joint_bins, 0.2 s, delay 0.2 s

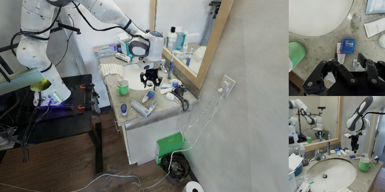R joints 9 32 -25 -108 16 133 98, 599 -156 78, -6 1 -100, 84 -55 -6, 58. Camera 378 -809 658, 20 70 -69, 96 -26 1

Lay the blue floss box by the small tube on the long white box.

127 130 129 131 129 126 128 169
